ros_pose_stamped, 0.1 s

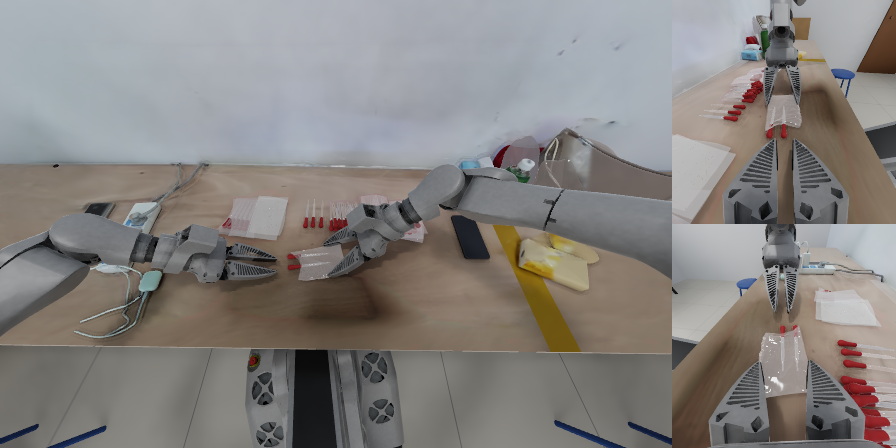R 328 -88 21, 0 72 -69, 100 1 0, 80. L 325 69 40, -1 -78 -62, -100 2 0, 27. Base. Camera 79 -75 566, 55 -7 -83, -16 -99 -2
right_pose: {position: {x: 0.3283, y: -0.0880, z: 0.0206}, orientation: {x: -0.649, y: -0.652, z: -0.276, w: 0.278}}
right_gripper: {position: 0.0805}
left_pose: {position: {x: 0.3251, y: 0.0686, z: 0.0402}, orientation: {x: 0.631, y: -0.643, z: 0.305, w: 0.308}}
left_gripper: {position: 0.0268}
base: {forward: 0.0000, left: 0.0000, turn_left: 0.000}

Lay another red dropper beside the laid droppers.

right_pose: {position: {x: 0.3283, y: -0.0880, z: 0.0205}, orientation: {x: -0.648, y: -0.653, z: -0.276, w: 0.278}}
right_gripper: {position: 0.0776}
left_pose: {position: {x: 0.3254, y: 0.0556, z: 0.0327}, orientation: {x: 0.634, y: -0.642, z: 0.304, w: 0.307}}
left_gripper: {position: 0.0282}
base: {forward: -0.0002, left: 0.0001, turn_left: 0.000}
